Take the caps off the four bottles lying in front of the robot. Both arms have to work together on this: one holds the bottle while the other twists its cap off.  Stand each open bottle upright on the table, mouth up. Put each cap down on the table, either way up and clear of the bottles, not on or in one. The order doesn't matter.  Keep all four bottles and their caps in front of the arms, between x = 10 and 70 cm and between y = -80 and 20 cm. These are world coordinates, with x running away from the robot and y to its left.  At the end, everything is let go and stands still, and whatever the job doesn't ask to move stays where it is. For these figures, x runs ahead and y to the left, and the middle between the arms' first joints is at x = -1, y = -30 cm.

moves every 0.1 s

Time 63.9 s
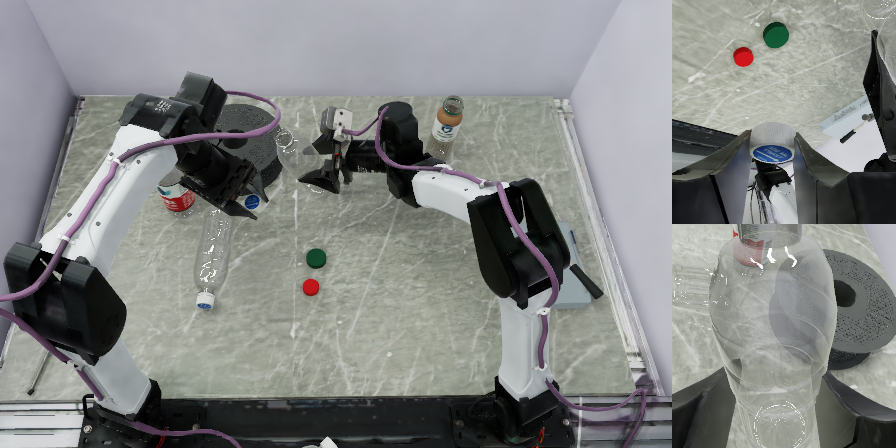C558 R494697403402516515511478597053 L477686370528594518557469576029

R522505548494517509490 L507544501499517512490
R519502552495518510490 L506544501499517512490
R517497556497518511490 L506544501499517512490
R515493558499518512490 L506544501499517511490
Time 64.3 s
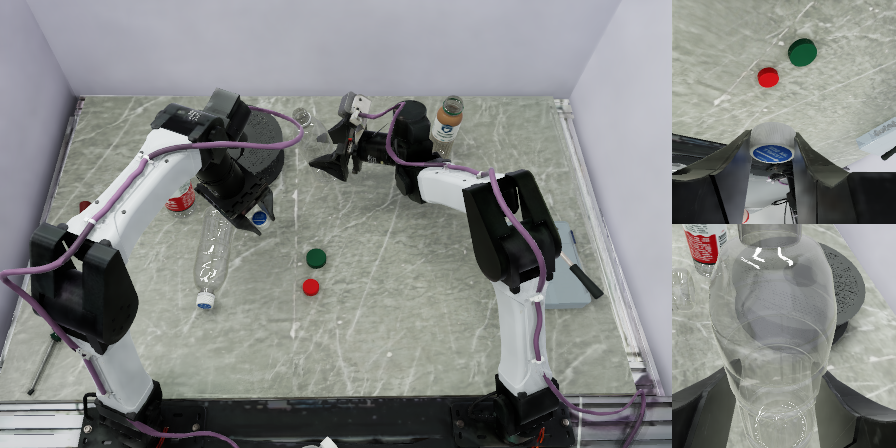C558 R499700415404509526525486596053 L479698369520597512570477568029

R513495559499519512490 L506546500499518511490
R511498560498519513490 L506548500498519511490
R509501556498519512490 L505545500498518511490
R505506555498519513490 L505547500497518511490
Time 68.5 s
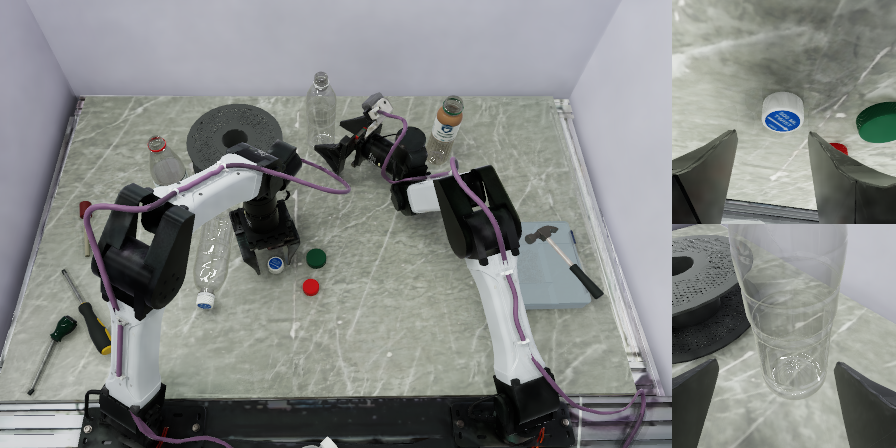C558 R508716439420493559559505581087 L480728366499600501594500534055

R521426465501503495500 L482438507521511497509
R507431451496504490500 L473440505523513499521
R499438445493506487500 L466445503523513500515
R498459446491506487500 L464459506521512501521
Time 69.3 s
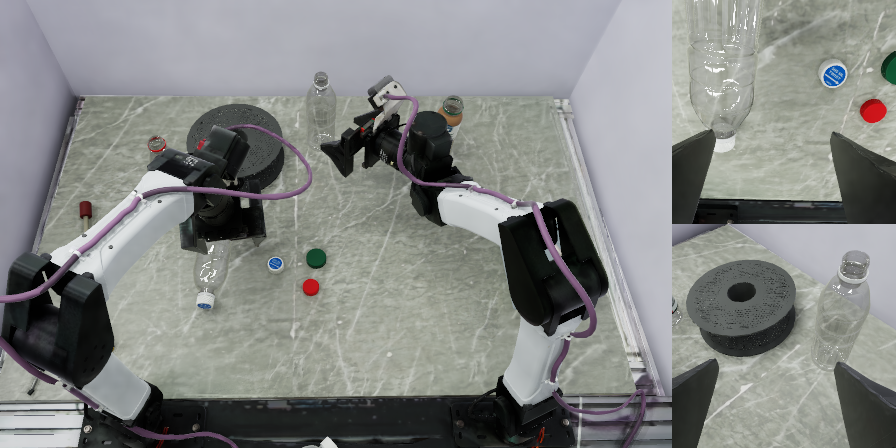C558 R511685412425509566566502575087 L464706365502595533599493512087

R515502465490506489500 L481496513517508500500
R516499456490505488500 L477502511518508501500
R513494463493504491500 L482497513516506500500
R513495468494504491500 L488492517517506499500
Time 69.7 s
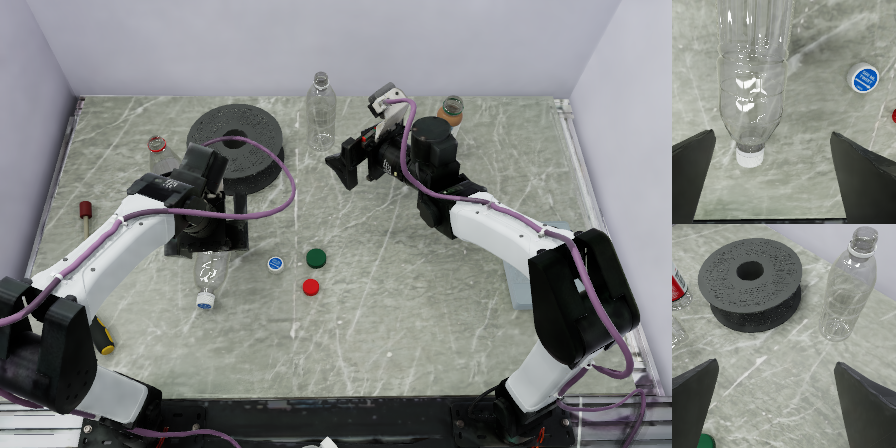C558 R513681402429517568570502572087 L457710364503592540600495505087

R513503473493504491500 L492492518517506499500
R513511473491503490500 L491495515515505499500
R512509474492503491500 L492493514514504499500
R511506477494502493500 L495491515513503499500
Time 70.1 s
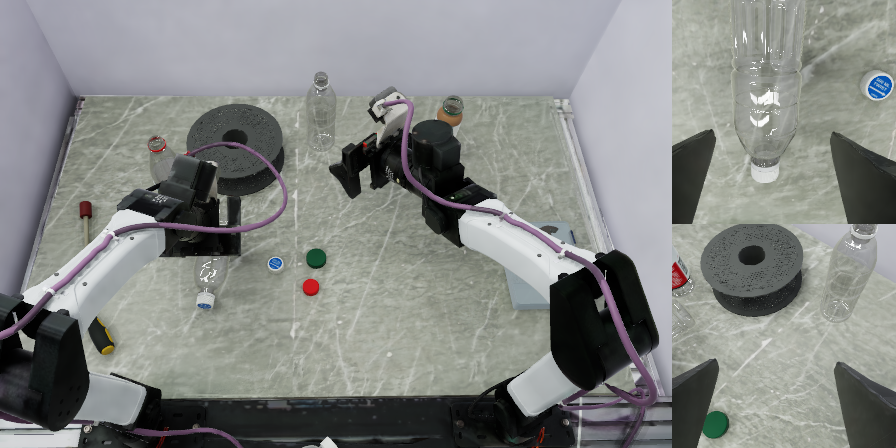C558 R515680396433525570572502569087 L454712365504588547600496500087

R509506481495502494500 L497490515512503498500
R508507483495501494500 L498490513511502498500
R507506485495501494500 L497489512511502498500
R507505485496501494500 L498489511510502498500
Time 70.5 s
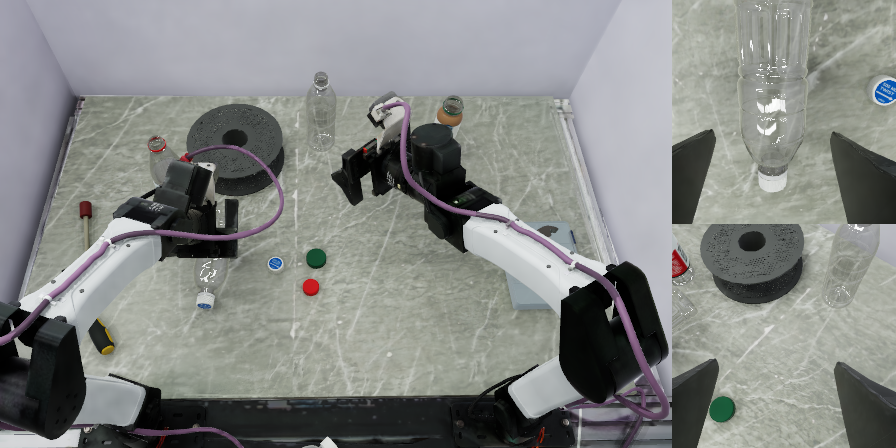C558 R517681392435530570574502568087 L452713366504586551600497497087

R507501485496501495500 L498489511510502498500
R507499486497501496500 L499489512509501498500
R506498489498500497500 L500489511508501498500
R505498492 L501489511508500497500
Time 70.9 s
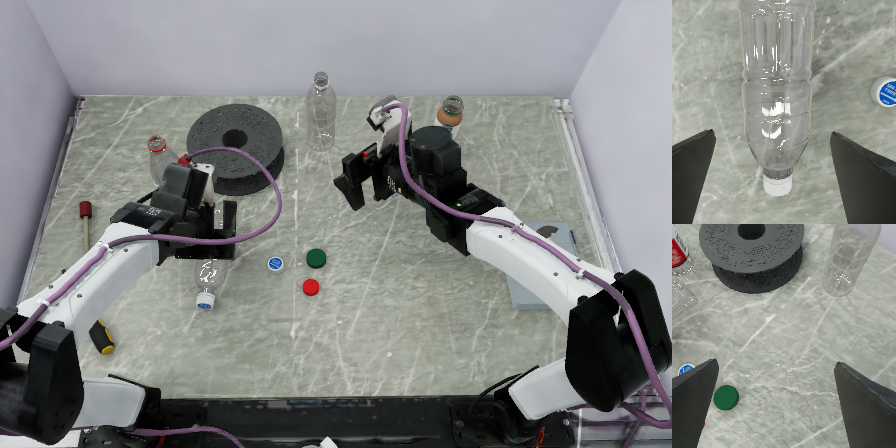C558 R518681390437533570575502567087 L452713366504585553600498496087

R504499494 L501489510507500497500
R503499495 L502489509507500497500
R503498495 L502488509507500497500
R502498496 L502489508506500497500
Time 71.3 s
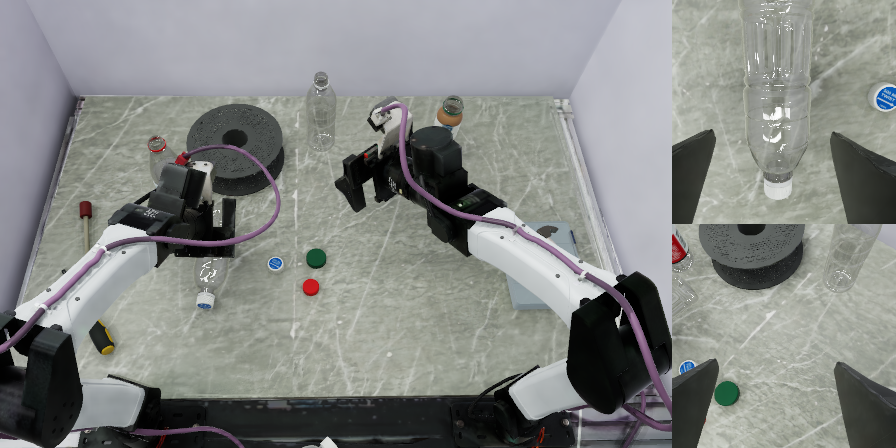C558 R518681389437534570575502567087 L451711367505583556600497496087

R502498497 L502493506504500498500
L502498503
L502500501
R500502500 L502501499
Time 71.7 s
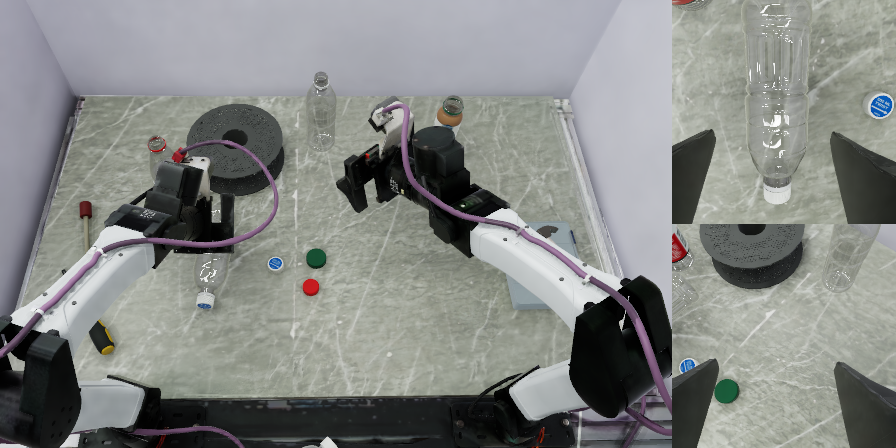C558 R519680388437534570574501567087 L451710369506581559600496496087

L501501499
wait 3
L501509499
L502517498
L502531498499499500500
L503541499
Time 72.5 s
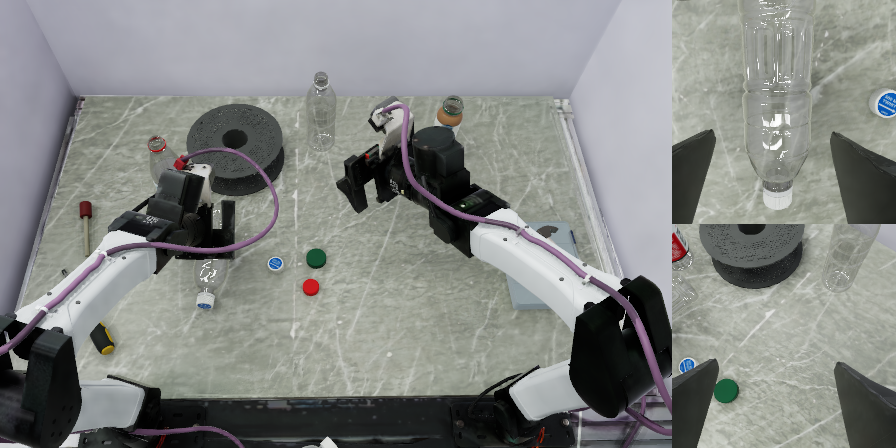C558 R519680388437534570574501567087 L451715367506582557600496496087

L504541502
L506535504
L506522508504499498500
L506513509505498498500
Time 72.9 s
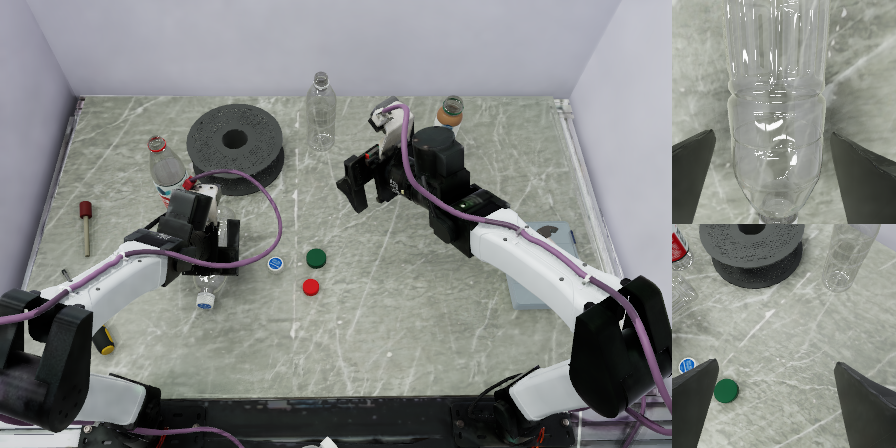C558 R519680388437534570574501567087 L452727366506583555600496495087

L505506509504498498500
L504503506503498499500
L502502504502498500493
L502502501501498500493
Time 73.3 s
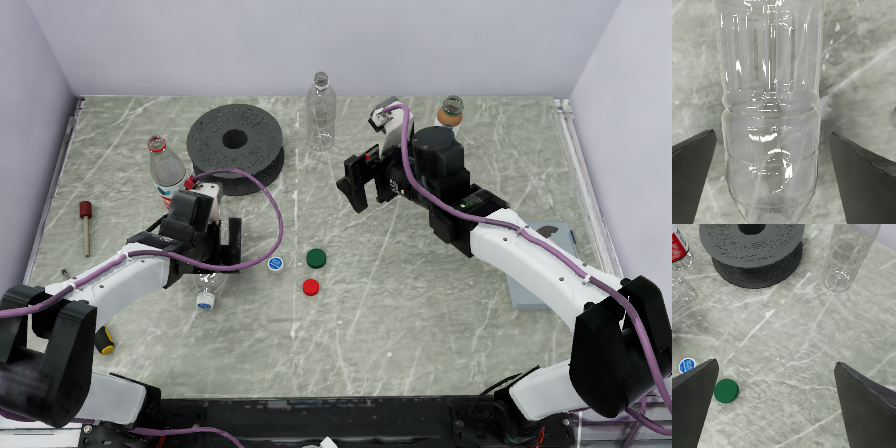C558 R519680388437534570574501567087 L453727368507581558600495495083

L501503500500498500486
L500504499499498500491
L499504500499498500462
L499503500500499501467
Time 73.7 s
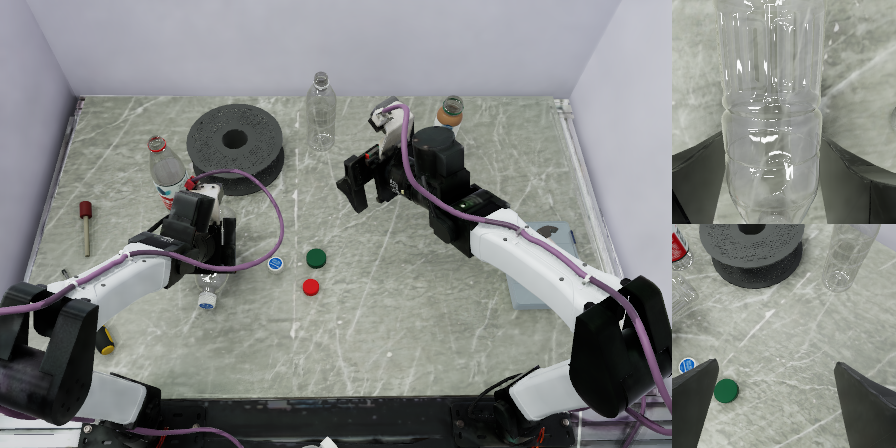C558 R519680388437534570574501567087 L453728368507581558600495496058

L499501500500499501477
L499501499500499501488
L499501499500500500488
L499501499499500500488
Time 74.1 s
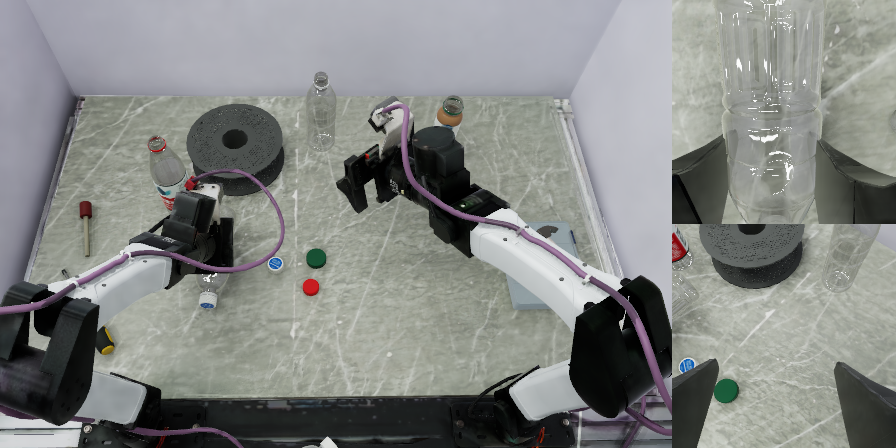C558 R519680388437534570574501567087 L453728368506581558600495497053

R500501496499501499500 L499492499
R500501493499501498500 L498484499
R502501484497502496500 L509474502495497497490
R504501476496503495500 L519465505491494494490
R508499467495505494500 L533463510488491491490
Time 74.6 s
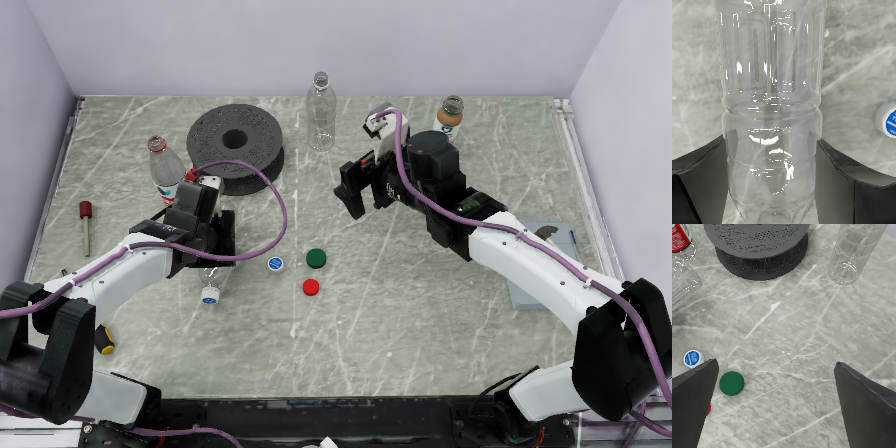C558 R517682384437537568574500567087 L456722370506583555600493500053

R512496464495506494500 L541472510485490489490
R513497469495506494500 L535486501484490491490
R514500469494507494495 L535490495482489490490
R515505467492508493495 L538486495483488490490
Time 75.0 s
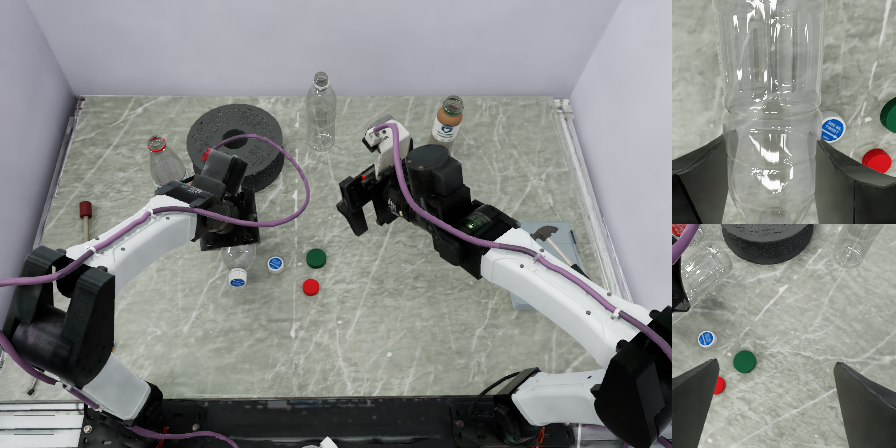C558 R519679375440542569575499566085 L467718373507589545598486511053

R514506469492507493500 L537483498485490490490
R513505467493508493495 L540481496485489490490
R512504466493508493495 L540480490483488490490
R510504469494508493500 L535481489484489491490
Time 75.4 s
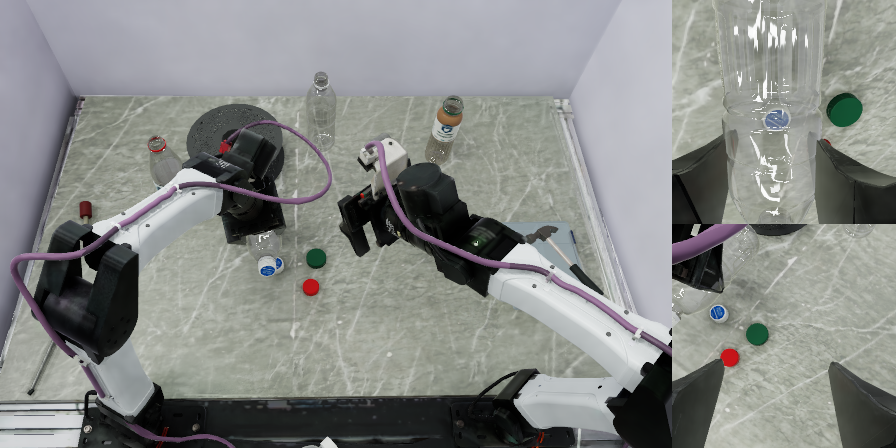C558 R519680365445549568577498564079 L479715375510593535595481523053

R509502468493508493500 L537479484483488491490
R508499468494510493500 L536479479481487492490
R507496473495509494500 L531480479483489493490
R502489473496510495500 L530479472481488493490
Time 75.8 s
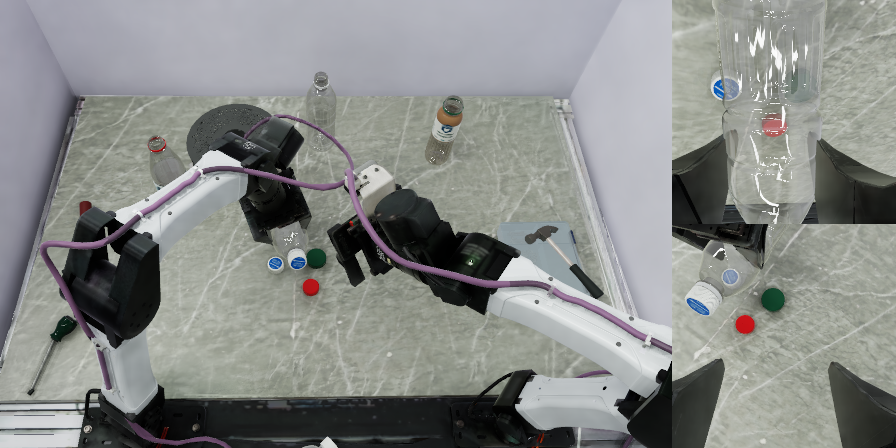C558 R518684354450558565578496563079 L489711372513596524591479535053

R499484473497511495500 L527479465479486494490
R499484479498510497500 L521480469482488495490
R493490479497510495500 L521481470483489495490
R493496484496511493500 L518482471483489496490
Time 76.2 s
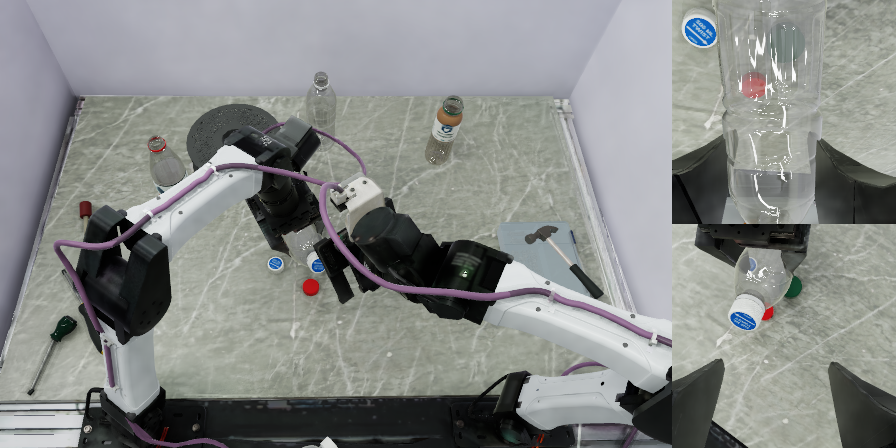C558 R514681346454561564580496560079 L496708365515598513586481548053

R493495487497511493500 L515483476485491496490
R492498493498509495500 L513485480487492497490
R497501502499510496500 L508487483489494497490
R497501507499509496500 L506488486491495498490
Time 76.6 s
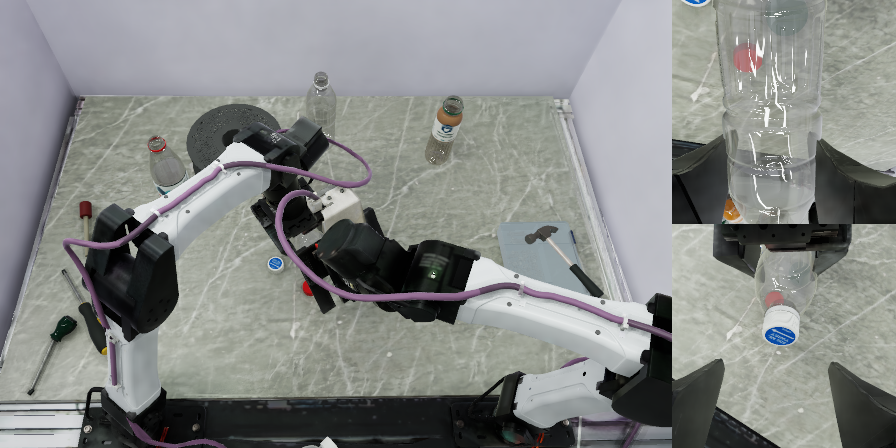C558 R509683342461566563582494557079 L499706362515599505582484556053

R496501508500507497500 L505488489493497498490
R498498508501505499500 L504489491494499498490
R501496509502504500500 L504489492495500498490
R500495510503504501500 L503490492496500498490
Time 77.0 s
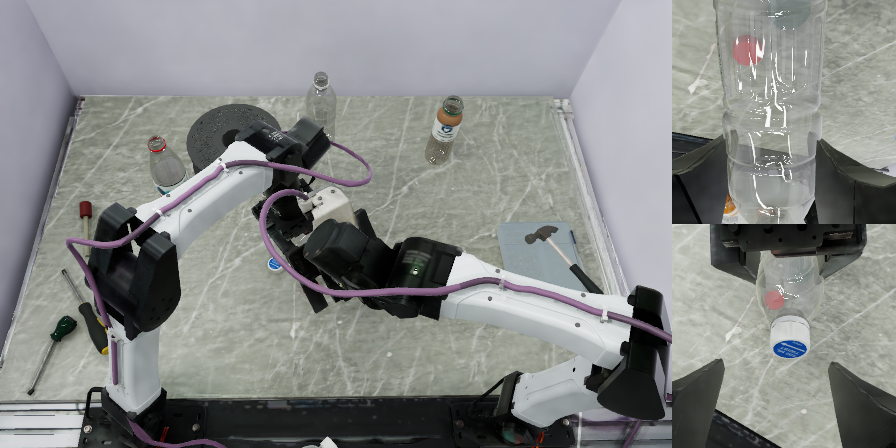C558 R508686343463568563583493556079 L500706361515599503580486558053

R499496510503503501500 L502490493496500498490
R498498511503503500500 L502491493497501498490
R499500512502503500500 L501493495
R501500511502503499500 L500497497
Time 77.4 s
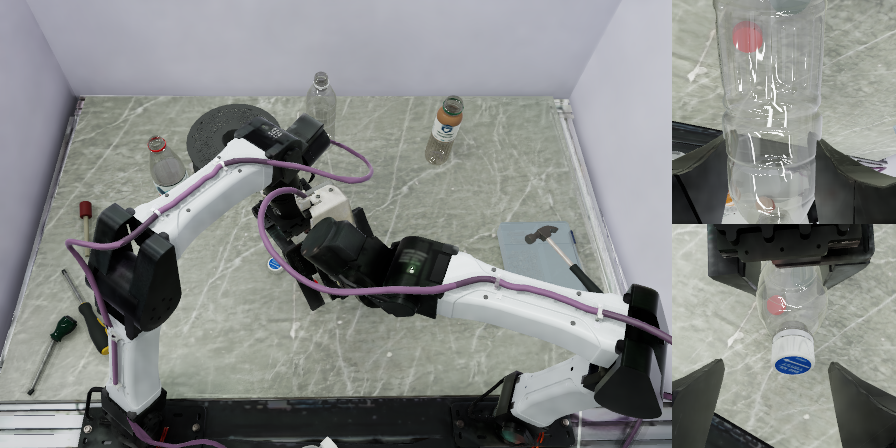C558 R507686344463568563583494555079 L500703360517599500580486558053

R502499509502503499500 L500499498
R502497507502502499500
R502497506
R502497506
R502497506
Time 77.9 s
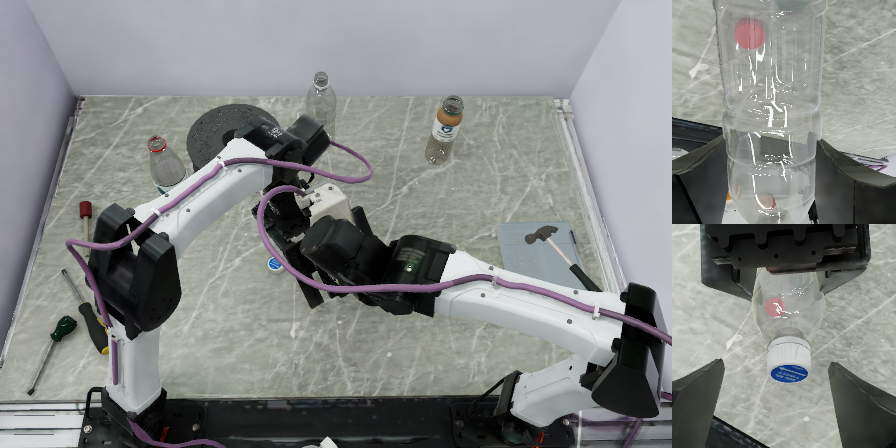C558 R507687345463568564584494555079 L500703359517599499580487558053

R502497505
R502496505
R502495504
R501495503
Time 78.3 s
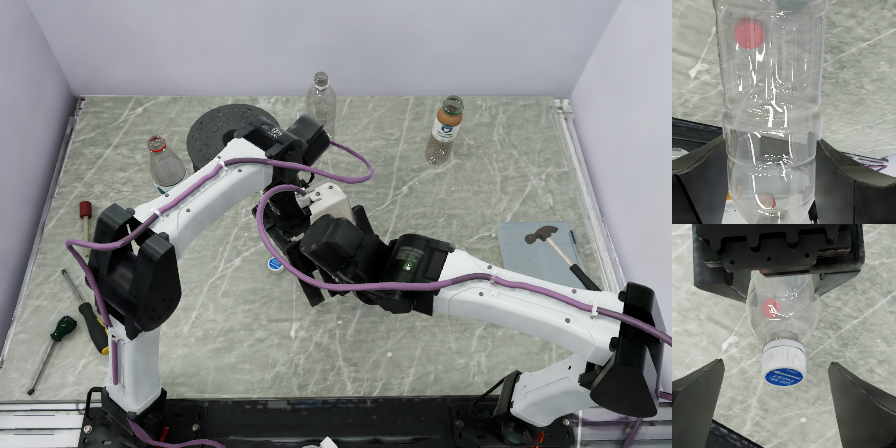C558 R507687346465568565584493554079 L500703359517599499580487558053

R500495502
R500496501
R500497500
hold
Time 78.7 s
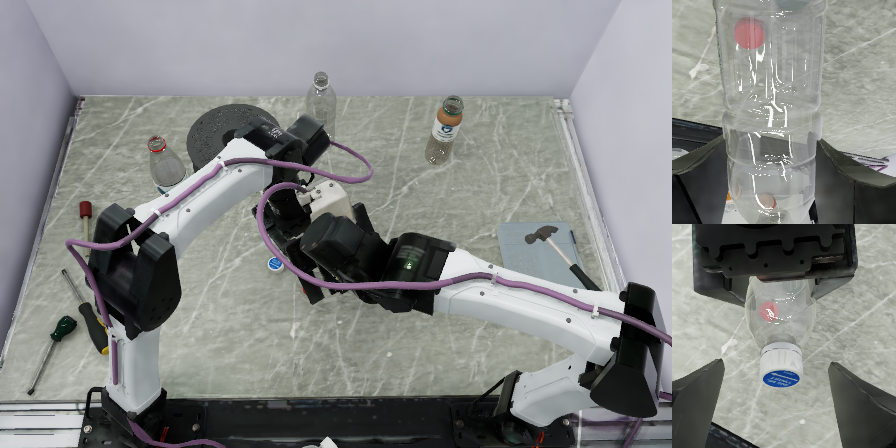C558 R507686347465567566584492553079 L500703359517599499580486558053

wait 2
R503502499500500501492
R507504500499499501492
R506504500499499501480
R505504499499499501485
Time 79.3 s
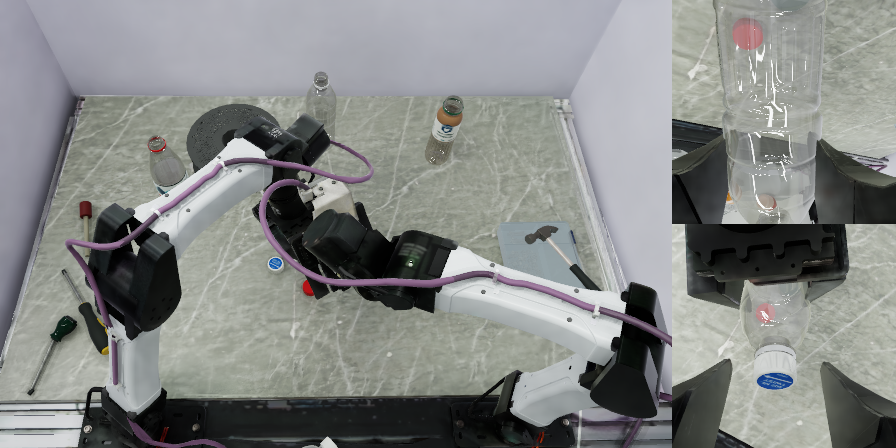C558 R508685348466567566585492552062 L501703359517598500580486558053

R502504495499498501476
R501505494499498501485
R501505494499498501462
R501505494498498501471
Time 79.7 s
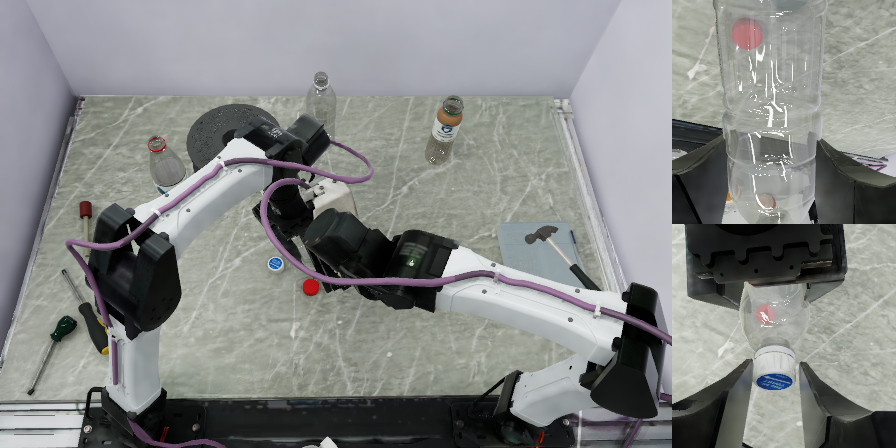C558 R508685348465566566585493552032 L501703359518598500580486558053

R501505494498498500480
R502505495499499500485 L498500499
R502505495499499499485 L498500499
R502505496498499499485 L498500499
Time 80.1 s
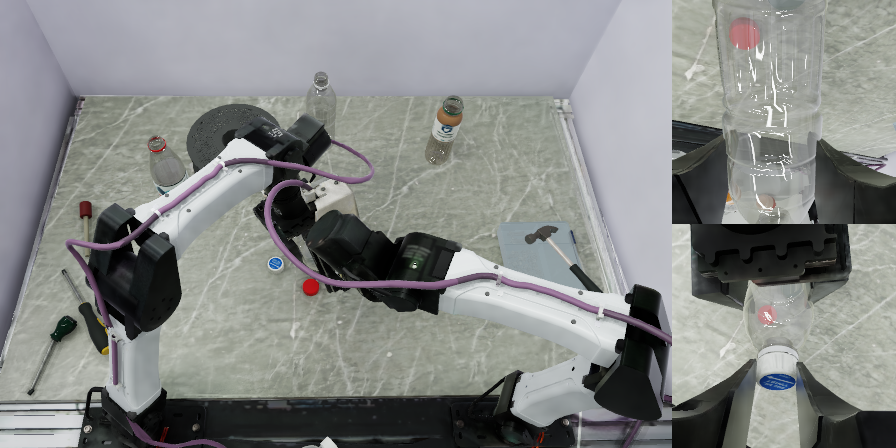C558 R508685348464565566585493553030 L501703359518598500580485558053

R503503496501494493490 L498500499
R503502495504489488490 L498500499
R503502495512474473490
R503502496520461460490
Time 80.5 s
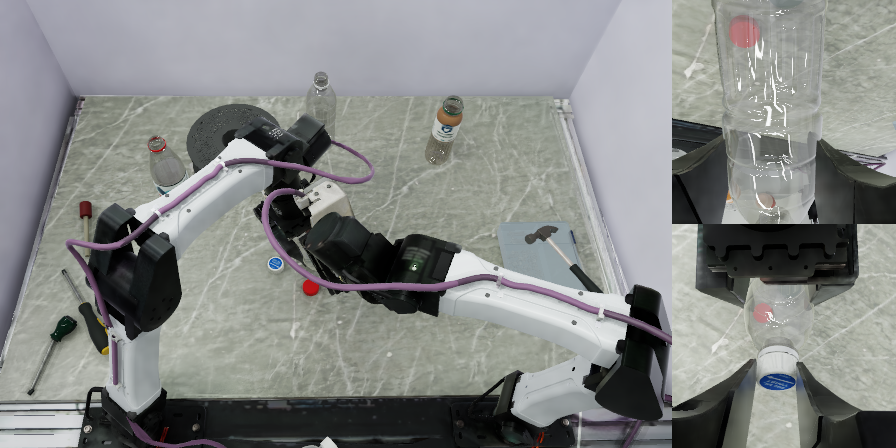C558 R508685347462565566577483561030 L501703359518598499580486558053

R504503497526451449490 L498500501
R504503500530447443490 L498500502
R505503503532446441490 L498500503
R506503505534445440490 L497501504
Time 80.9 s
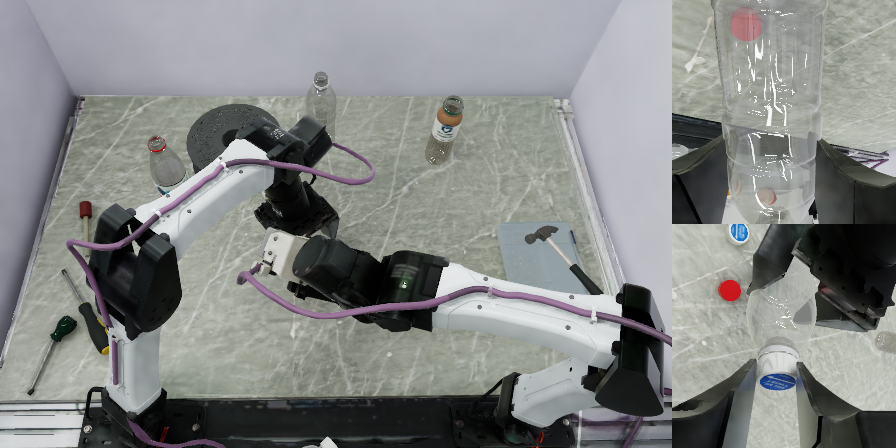C558 R507685345459567562522441578030 L502703358519598498580486558053

R507501506529455449490 L497501504
R508498507525466459490 L497501503
R509494506520474468490
R509492504518478473490
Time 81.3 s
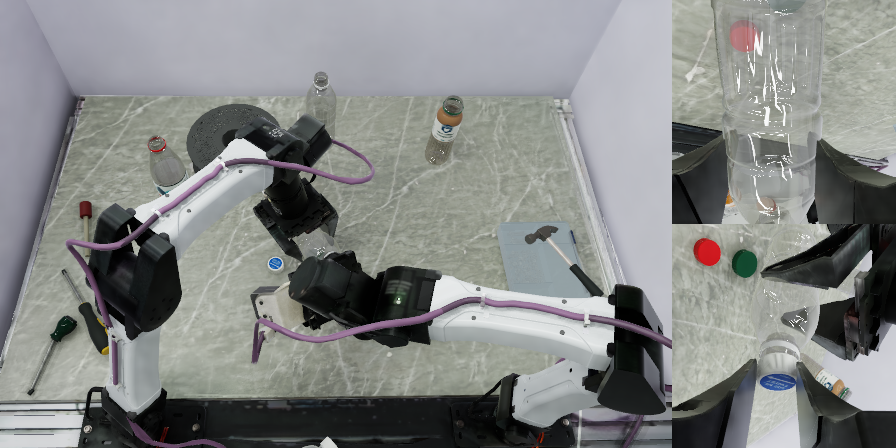C558 R506687344461569561470428562030 L501703360517598501581485557053

R510490503517481475490 L501499498
R510487502517482477490 L501499497
R511485501517482477490 L501499497
R511484501517482478490 L501499497
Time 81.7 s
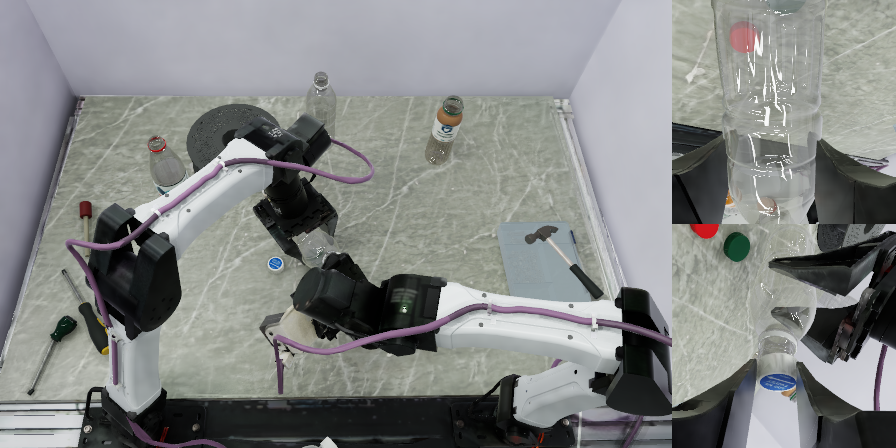C558 R507685343462569561445430545030 L501703360517599501581486557053

R511485499516482478490 L501499497
R509488496515481478490 L503499499
R506492496511486483490 L504499500
R505495498508492488490 L504499501
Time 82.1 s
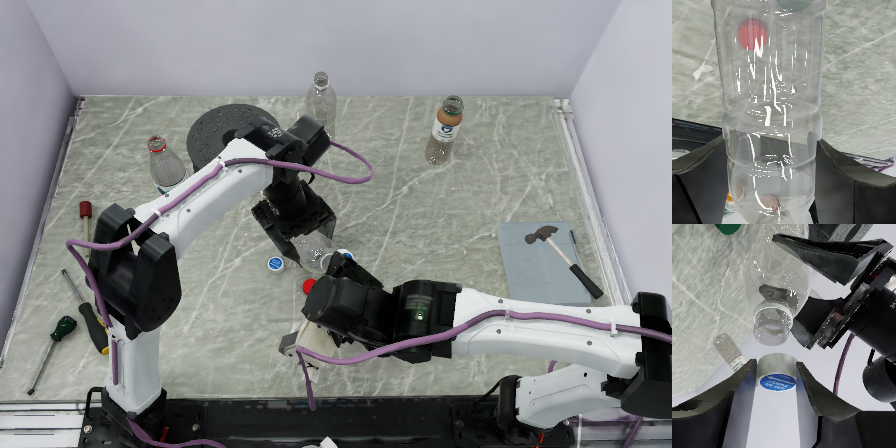C558 R509681342462568563428436526030 L500703359516599499581487557053

R503497501505497493490 L503499501
R502498501504499495490 L503499502
R502499501503500496490 L502499502
R502499501502500497490 L502499502
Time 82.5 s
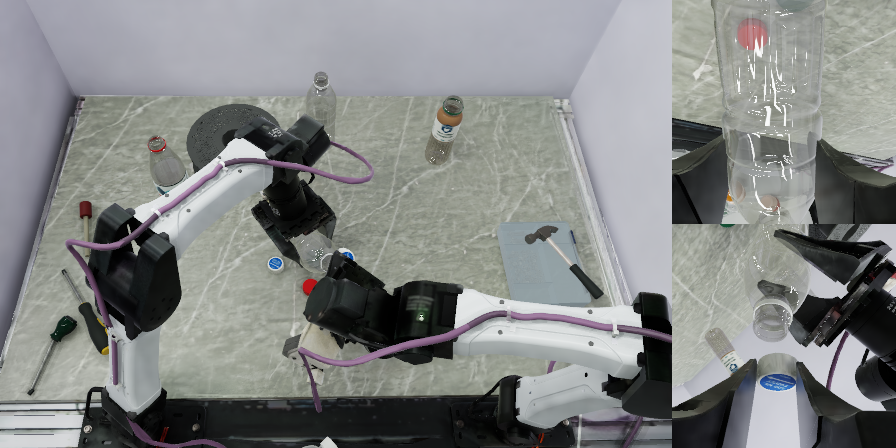C558 R510681342463568564425438523030 L500703359516599499581487557053

R502499501502500497490 L502499502
L502499501
R500500500 L502499501
hold
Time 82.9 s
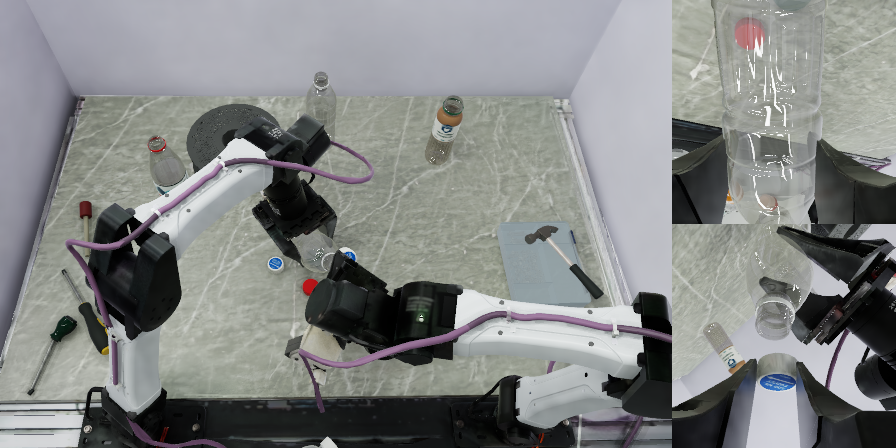C558 R510681342465568565424439522030 L500703359517599499581487557053

hold
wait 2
R501503499497501499490 L499500498499498498490
R503506499495501498490 L498500497497497495490
R512515496490500495490 L494500490493493490490
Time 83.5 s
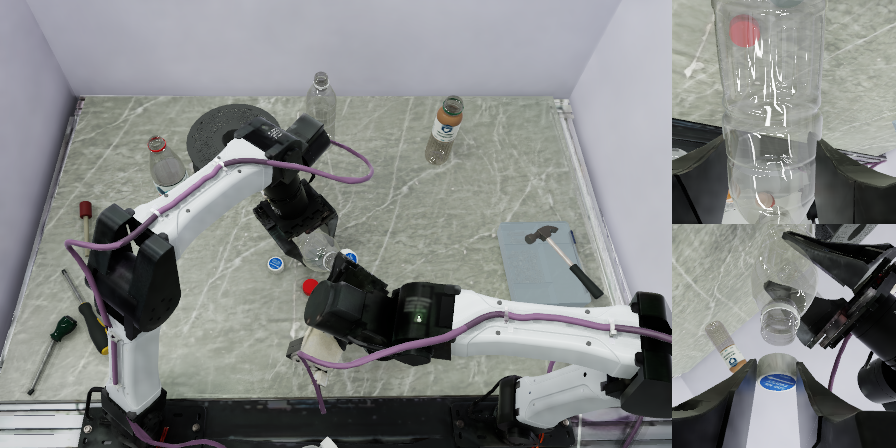C558 R511682342467569564422442522030 L501703359520598499579485559053

R519522494485501495490 L489501483489491487490
R526529490480501494490 L486501477486489485490
R533534488477501493490 L488500476486489483490
R529529487481501494490 L494500480489492486490
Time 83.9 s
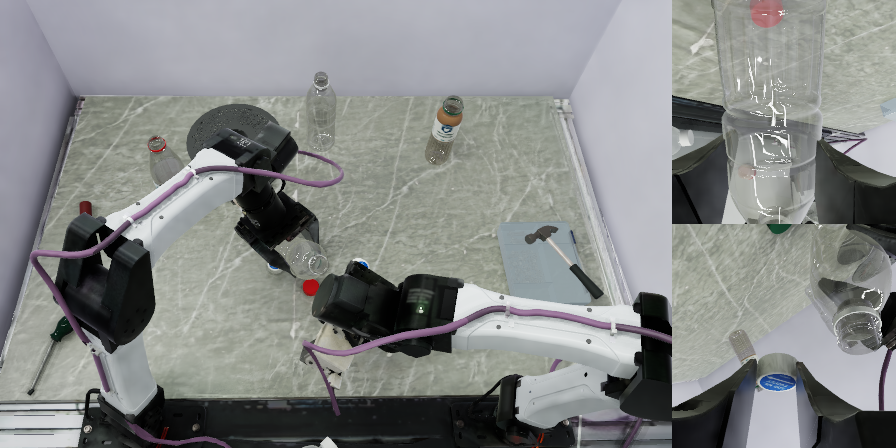C558 R517689341473580554418452530030 L496703353532594491570482569053

R530534487480500493490 L495501480487492485490
R528537488479500493490 L495500479486492485490
R525535491481501494490 L494502480487493487490
R523537492480500493490 L492500478486493487490
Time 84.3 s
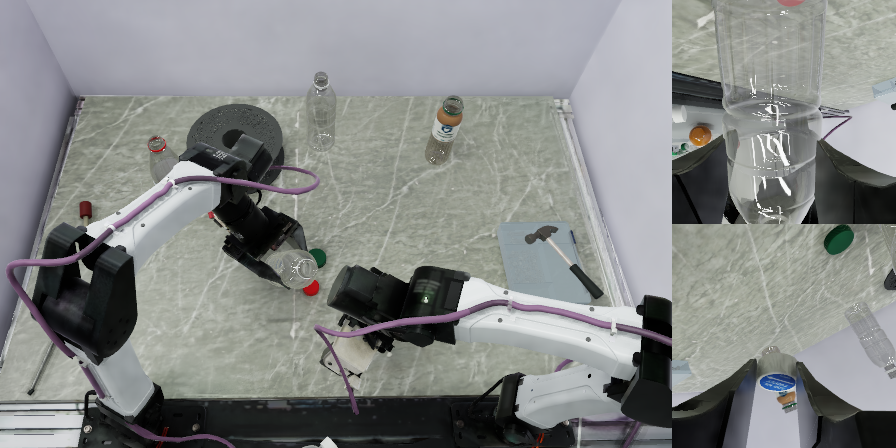C558 R525698340481589542416463539030 L493703349544588484562482577053

R519540493480499493490 L492499477485493485490
R517537495482498494490 L493500478486494487490
R514543498480498492490 L491500476484493487490
R509545501479497492490 L492498475483493486490
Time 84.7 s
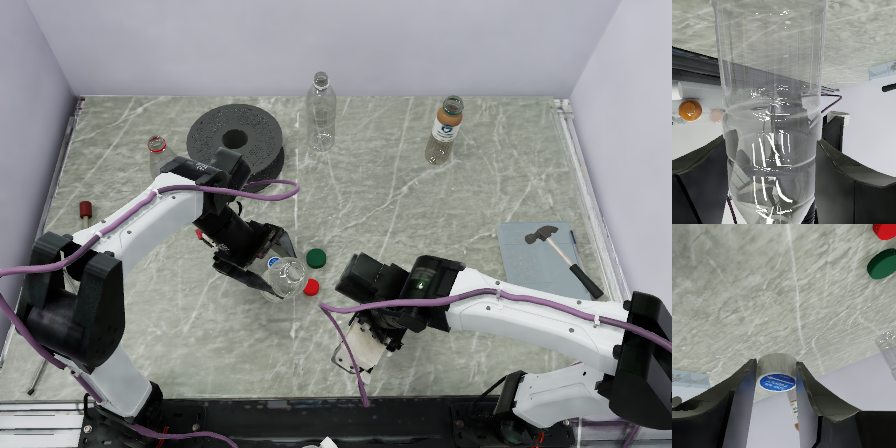C558 R530708341488595529414476544030 L490704344555581479554485583053

R505539502481498494490 L493498477484494487490
R502539504481498494490 L492497477483494487490
R496534506482498497490 L493497476484495487490
R494526505485498499490 L494498478486497489490
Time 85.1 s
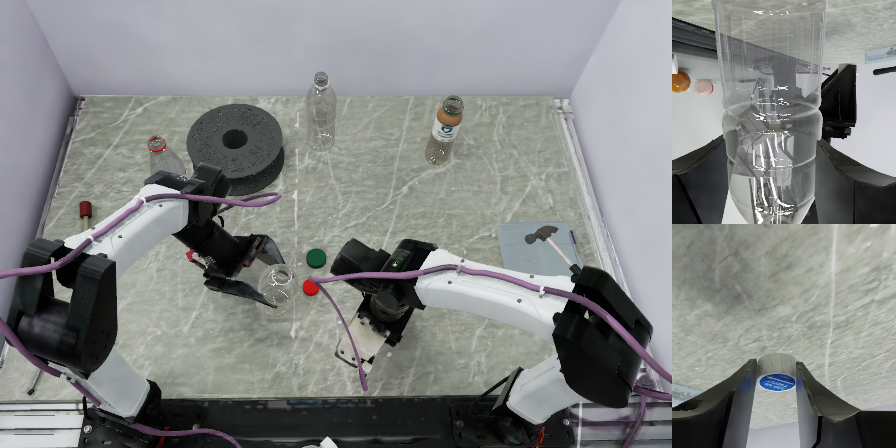C558 R534721344500599513412494548030 L487704339564572474546491588053

R491521507487498500490 L495498479486498489490
R488514506489498502490 L496498481487499489490
R488513506489499502490 L496500480487498490490
R491514503491500503490 L496506482488499493490
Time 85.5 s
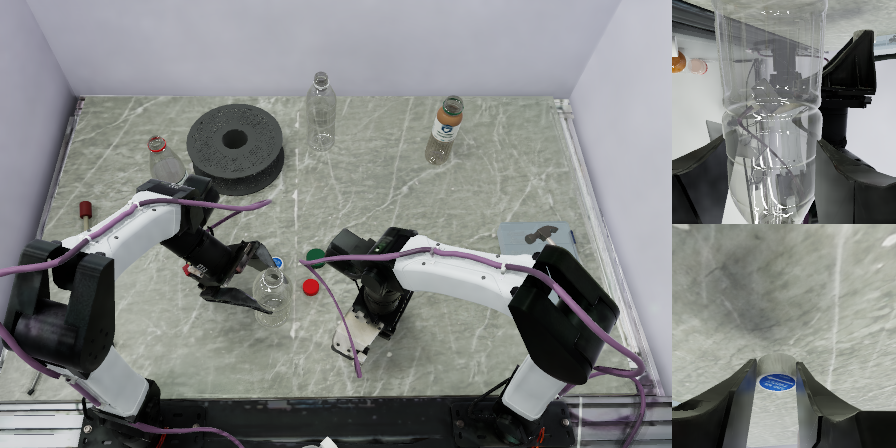C558 R533727346504600505412502547030 L486704337570565471543494590053

R493512500493500503490 L498509485490500494490
R493509498495500504490 L499510488492500495490
R495510498496500504490 L500512489492500496490
R496510497495500504490 L500511491493500497490
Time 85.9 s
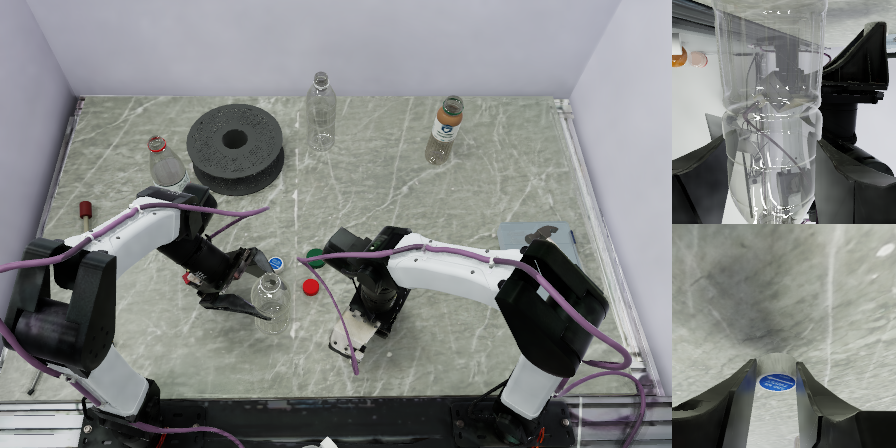C558 R531729347503600504411501546030 L485705335572563470543495590053

R498511496495500503490 L500511492493500497490
R500513494494501502490 L500512492494500497490
R502514493494501501490 L500513492493500497490
R503512492494501501490 L500510492494500497490
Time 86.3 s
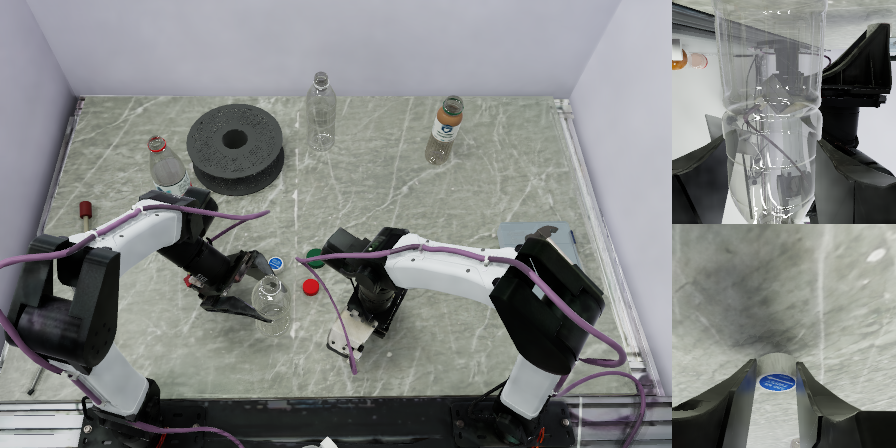C558 R530731348502600504411500546029 L485708335572563469543495590053

R503509492495501502490 L500507492494500497490
R503507492495501502490 L500505492494500497490
R503506492495501502490 L500504491493500497490
R502505493495501502490 L499504491493500497490
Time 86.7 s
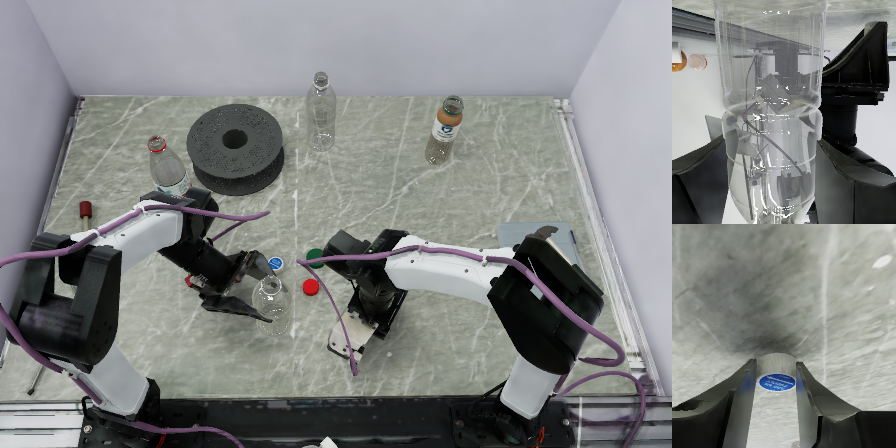C558 R531732348502600504411500546029 L486708335572562470543495590053

R502504493495501502490 L499504491493500497490
R502503494495501501490 L499503492494500498490
R501502496496501501490 L500501494496500499490
R501501497 L500500496
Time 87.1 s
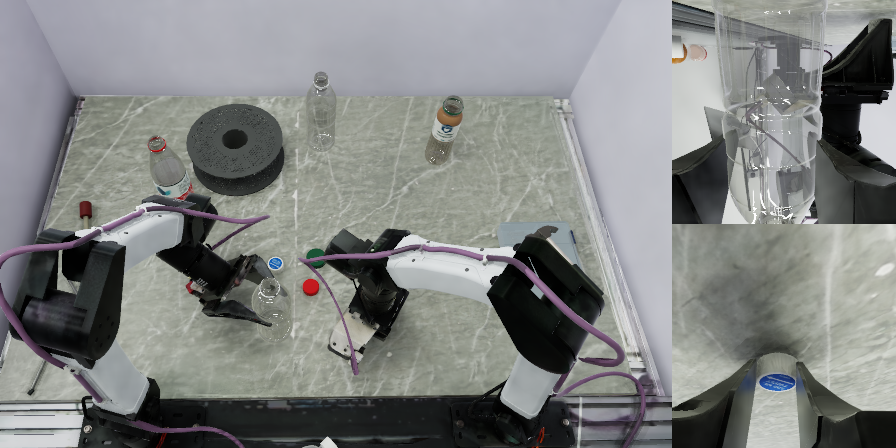C558 R531733347500600500412500547029 L486709334574559467542497591053

R501500497 L499500497
R501500498 L499500498
hold
hold
